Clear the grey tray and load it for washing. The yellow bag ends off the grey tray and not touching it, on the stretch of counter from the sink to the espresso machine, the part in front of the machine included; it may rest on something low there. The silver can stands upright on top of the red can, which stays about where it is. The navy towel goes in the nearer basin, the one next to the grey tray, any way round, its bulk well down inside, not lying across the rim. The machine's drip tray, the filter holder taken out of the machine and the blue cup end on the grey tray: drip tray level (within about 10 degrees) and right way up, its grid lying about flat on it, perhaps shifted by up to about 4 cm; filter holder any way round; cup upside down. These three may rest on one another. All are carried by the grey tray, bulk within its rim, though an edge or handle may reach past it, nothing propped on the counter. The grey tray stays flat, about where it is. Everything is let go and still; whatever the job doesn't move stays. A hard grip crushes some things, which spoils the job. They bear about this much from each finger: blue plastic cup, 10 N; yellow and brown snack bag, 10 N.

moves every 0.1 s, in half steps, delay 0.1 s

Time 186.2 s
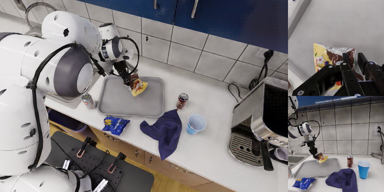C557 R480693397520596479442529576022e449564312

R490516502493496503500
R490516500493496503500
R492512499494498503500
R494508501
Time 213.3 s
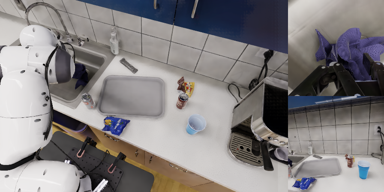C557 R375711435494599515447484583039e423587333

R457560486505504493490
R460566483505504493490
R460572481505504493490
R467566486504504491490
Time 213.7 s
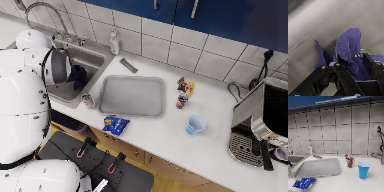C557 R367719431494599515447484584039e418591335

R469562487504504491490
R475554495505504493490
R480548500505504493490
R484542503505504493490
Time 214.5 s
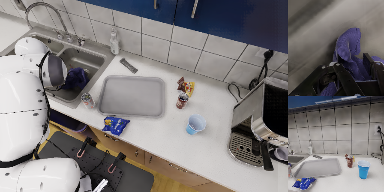C557 R358731425495599514448485584039e412598336

R491526508507504493490
R491526506505502493490
R493522507505502493490
R498518509505502493490
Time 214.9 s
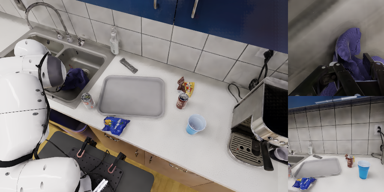C557 R357734424495599515448485584039e411599336

R502514510505502493490
R504512511507502493490
R504512511507502493490
R504512509507502493490
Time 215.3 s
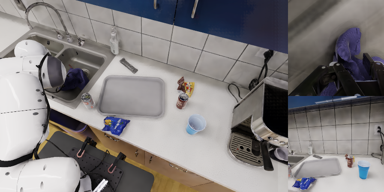C557 R357734425495599515448485584039e410600336

R499510508505502495490
R499508506
R499504504
hold
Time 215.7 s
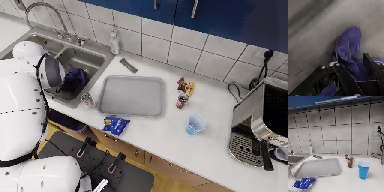C557 R357736425498598517448484584039e409601336

hold
hold
hold
hold
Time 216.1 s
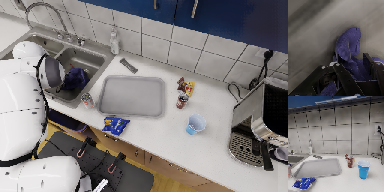C557 R357736426498598518448484584039e409601336

hold
R502498498498500500540
R502496498498500500540
R502496498498500500540
R502496498498500500540
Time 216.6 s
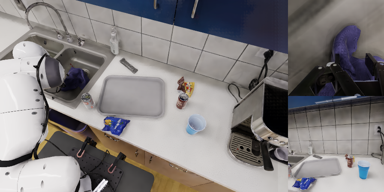C557 R357736426498598518448484584052e409601336

R501450492498500500531
R500404488498500500522
R503358485498500500513
R513330473
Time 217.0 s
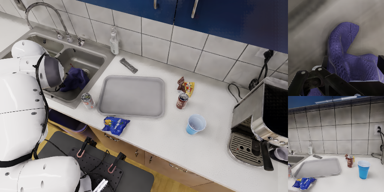C557 R356731428497598520448482584085e409598335

R526320467493500497500
R538324462491500498500
R544330463489498498500
R546336465489496498500
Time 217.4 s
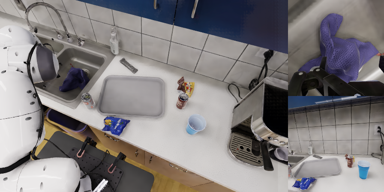C557 R357705431498598522450480584087e413584330

R536388463490496500500
R523436461490496500500
R510480457490496500500
R503500459490496502500
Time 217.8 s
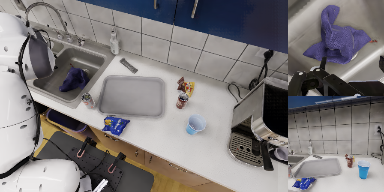C557 R362688431499598521450481584087e417574324

R499504464490496502500
R500498469492496501500
R502494477494496501500
R503490483
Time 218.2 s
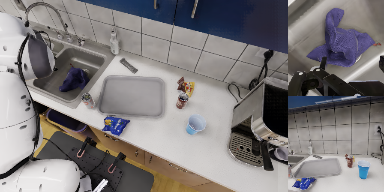C557 R362689428498598518449483584087e417573324

R504492489
R503494495
hold
hold
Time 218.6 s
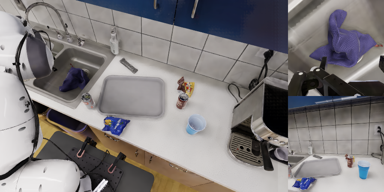C557 R363688426498599517448484584087e417571322

R498504502
R499504504
R499502504
R499502504
R499502504
R499502504
R499502504
R499502504
R499502504
R499502504
R499502504
R499502504
R499502504
R503504493500502498500e498498498
R517506468498506490500e495484487
R540506430494514479500e490466467
R570504385492524467500e487442441
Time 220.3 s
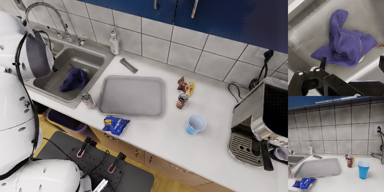C557 R363689424499599515449486585087e417570322

R606492348495532452500e484418412
R640474321500538443500e485400385
R667458306507542438500e489392366
R683446303513544439500e497394354
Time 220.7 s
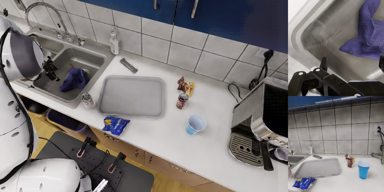C557 R375692406520598507460501592087e416564315

R640450356514532457500e502418382
R636448365517530460500e509428384
R630450376519528462500e510440390
R625456383520526464500e512448398
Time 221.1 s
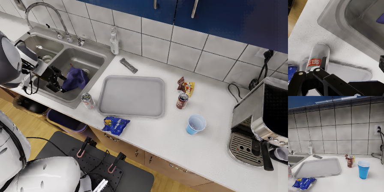C557 R396687384544590504478506597087e415553301

R595462407519518472500e511458415
R560470440515510483500e509470437
R535476467512504490500
R522480486511500492500
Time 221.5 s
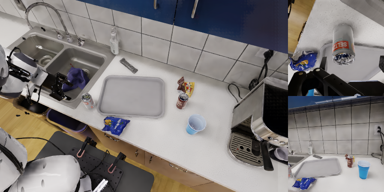C557 R408684372554584503488504599087e416549292

R517484493509500494500
R513486495507500495500
R513486495507500495500
R509488496507498495500
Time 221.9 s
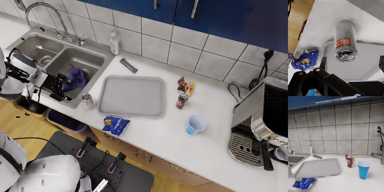C557 R409683371556583504489502599087e416548290

R507490495
R503494495
hold
hold
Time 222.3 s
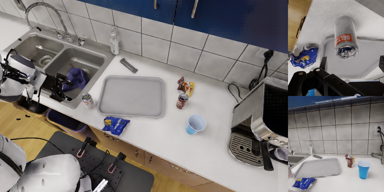C557 R410682370557582507488500599087e417547288

R498502502
R499504504
R498504502
R498504502
R498504502
R498504502
R498504502
R498504502
R498504502
R498504502
R498504502
R498504502
R499504504
R499502504
R497502505
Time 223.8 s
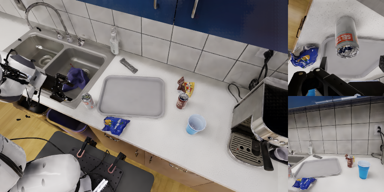C557 R410682370557582507488500599087e417547288

R497500505
R499500504
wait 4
R516524501
R535550504
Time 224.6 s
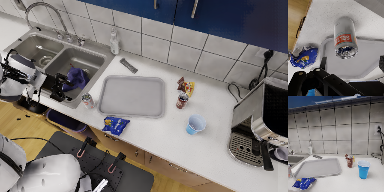C557 R410682371557582507488500599087e417548289

R541560503
R546570497
R542566494
R535558493
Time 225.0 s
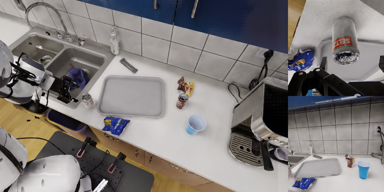C557 R416690373557582507487500599087e417550294

R525540491
R521532492
R517526493
R517524493
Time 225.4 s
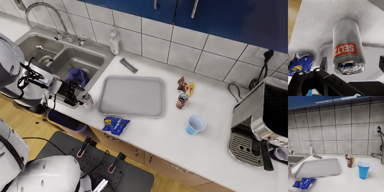C557 R420697373557582507487501599087e417552299

R515522493
R513520494
R513518494
R511516494
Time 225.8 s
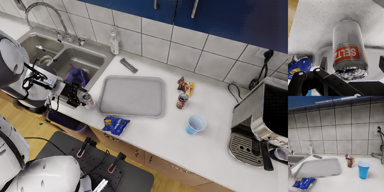C557 R422700373557582507487501599087e417553301

R511516494
R509512494
R505506495
R503502493
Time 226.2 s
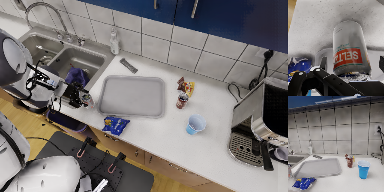C557 R424702373557582507487501599087e418554303

R501500496
R501500496
R501500496
R501500494
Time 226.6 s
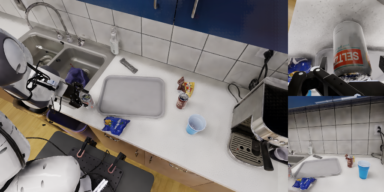C557 R424703373557582507488500599087e418554303

R501500494
R501500494
R501498496
R502496498
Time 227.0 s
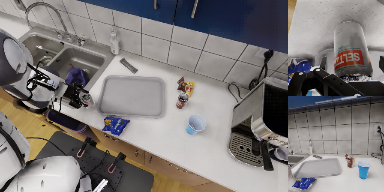C557 R424703372557582507488500599087e418554303

R502496498
R500496500
R500496500
R500496500
R500496500
R500496500
R500496500
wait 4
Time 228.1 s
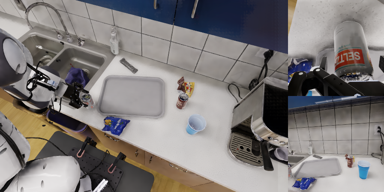C557 R424703372557582507488500599087e418554303

hold
R500498500498500500460
R500498500498500500460
R500498500498500500460
R500498498498500500460
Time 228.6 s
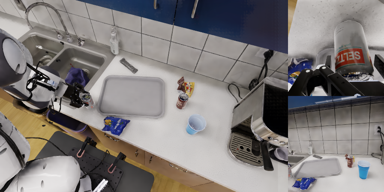C557 R424703372557582507488500599069e418554302

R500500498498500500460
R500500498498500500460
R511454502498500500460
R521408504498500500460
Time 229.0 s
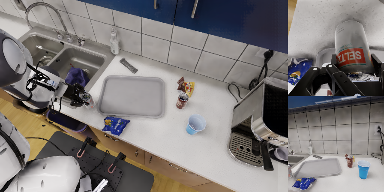C557 R424702372557582507488500599059e418553301

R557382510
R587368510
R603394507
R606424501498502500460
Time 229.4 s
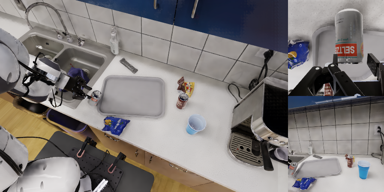C557 R432688376557582508487499599049e421549293

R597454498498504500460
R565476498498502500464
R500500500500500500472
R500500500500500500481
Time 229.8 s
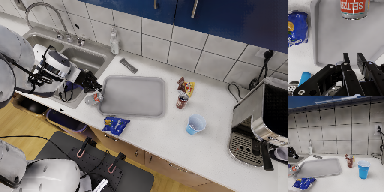C557 R447680377557582506489500599015e426546286

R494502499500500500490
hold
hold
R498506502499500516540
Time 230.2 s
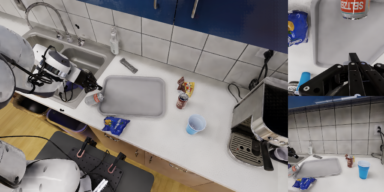C557 R446679376557582507489500599000e426545285

R499508504496500531540
R501510506494500546540
R503508506493500550540
R501508506493498552540
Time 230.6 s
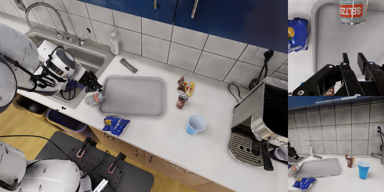C557 R446681377544590505489500599026e427545285

R497510505494498554540
R495512505494496554540
R495512507495496552539
R496512509495496552530
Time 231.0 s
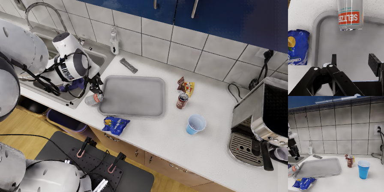C557 R446682378517598501488501599062e430545284

R494514513493496552521
R495516517493496552512
R495518519489496553500
R494522521490496555500
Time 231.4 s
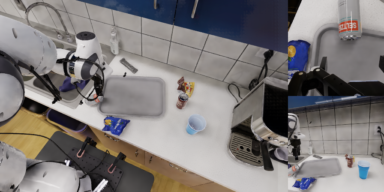C557 R446682377491600500487498599087e432545285

R492522524488498555500
R493524526488498557500
R493524528488496557500
R493520528492498542500
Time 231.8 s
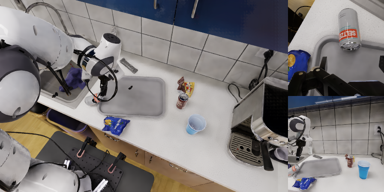C557 R446683377465594496486499599087e436548291

R495518525495498525500
R490514522494498513500
R483510517496498509500
R483506515495500507500
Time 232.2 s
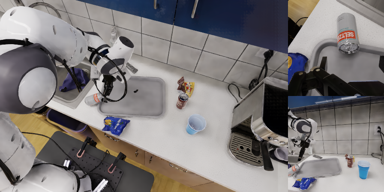C557 R447684379455589495485498599087e440551296

R484506513495500507500
R488508512497500505500
R494508509
R497506505
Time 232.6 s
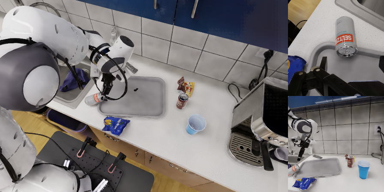C557 R445684380452588493485499599087e440552298

hold
hold
hold
hold
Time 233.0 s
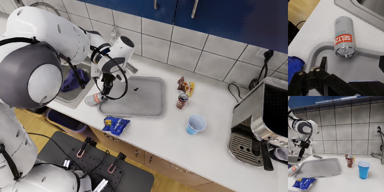C557 R445685381452587493485500599087e441553299

hold
hold
hold
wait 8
R499502496
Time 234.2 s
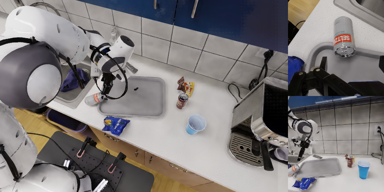C557 R445685381452587493485499599087e441552299

R499502496
hold
hold
hold
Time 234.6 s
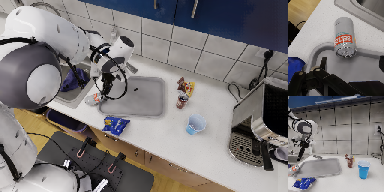C557 R445685381452587493485500599087e441552299

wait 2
R487526496500502500500
R474552493
R464572490500502502500
R458588494
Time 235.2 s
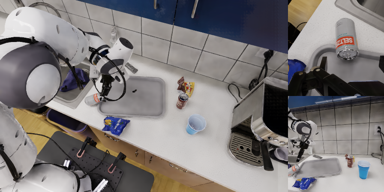C557 R442687379451587493486500599087e440553299

R459590497
R466584502
R477566506
R481556510
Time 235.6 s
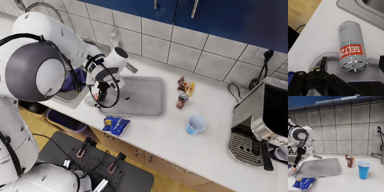C557 R436698377451587492488502599087e440555303

R486548511
R486544511
R487542508
R487538508
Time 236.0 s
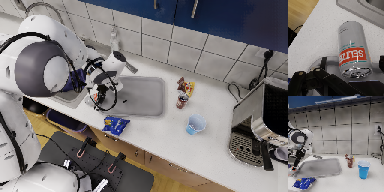C557 R434703377451587492488502599087e440557306

R489536508
R489536508
R489536508
R492532510
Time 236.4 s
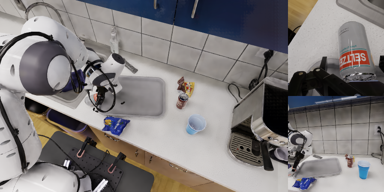C557 R432705376451587492488502599087e440558308

R494528509
R496522511
R498518511
R498518511
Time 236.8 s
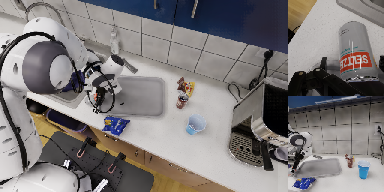C557 R431707376451587492488502599087e440559309

R498516511
R498516511
R499512508
R501506508
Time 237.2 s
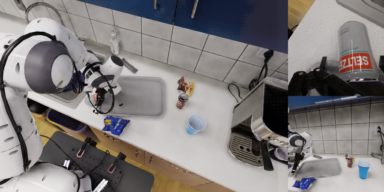C557 R431709377451587493486500599087e440560310

R503502507
R503498506
R503496504
hold
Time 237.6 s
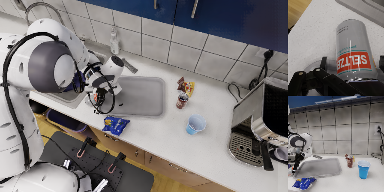C557 R431709378451587494486499599087e441560311

hold
hold
R497498496
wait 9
R502498500498500500460
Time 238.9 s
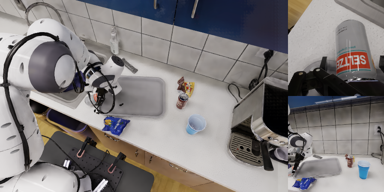C557 R431709378451587493486499599087e441560311

R502496500498500500460
R502498500500502500460
R504498501500502498460
R502498502500500498460
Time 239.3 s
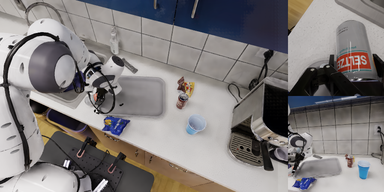C557 R431709377450587493486500599062e441560311

R502498502500500498460
R514452501499500496460
R527406503501500492460
R566384504501500482490
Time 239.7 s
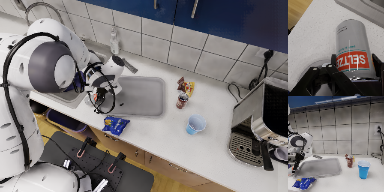C557 R432708378451587493486500599059e441559309

R598376504503502473490
R609402498502502469490
R604432491503502471490
R594458489501500471490
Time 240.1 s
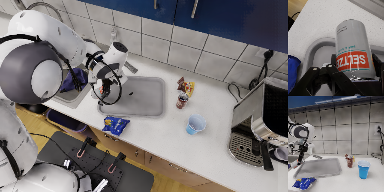C557 R446693380462592496487499599059e440553301

R567478488500500478490
R568482491500500478490
R577482496503500475490
R589476500505498471490
